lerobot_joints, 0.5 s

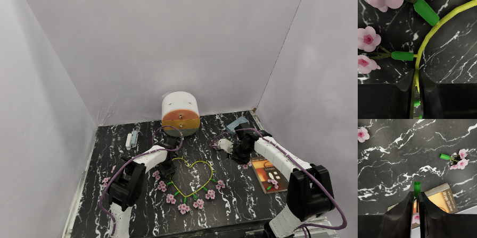R joints 8 94 73 -55 -9 -59, 329 -260 115, 22 18 -96, 92 -37 14, 9. L joints -30 121 86 -50 -7 -54, 331 99 15, 13 5 -99, 40 -92 0, 5. Camera -93 58 892, 69 -4 -72, -8 -100 -3
{"right_j1.pos": 8.1, "right_j2.pos": 94.3, "right_j3.pos": 72.8, "right_j4.pos": -54.6, "right_j5.pos": -8.8, "right_j6.pos": -59.0, "right_grip.pos": 10, "left_j1.pos": -29.9, "left_j2.pos": 120.6, "left_j3.pos": 85.5, "left_j4.pos": -50.4, "left_j5.pos": -6.8, "left_j6.pos": -54.1, "left_grip.pos": 5}

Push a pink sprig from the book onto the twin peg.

{"right_j1.pos": 24.6, "right_j2.pos": 111.9, "right_j3.pos": 85.1, "right_j4.pos": -61.1, "right_j5.pos": -2.0, "right_j6.pos": -54.1, "right_grip.pos": 0, "left_j1.pos": -29.9, "left_j2.pos": 120.6, "left_j3.pos": 85.5, "left_j4.pos": -50.4, "left_j5.pos": -6.8, "left_j6.pos": -54.1, "left_grip.pos": 0}
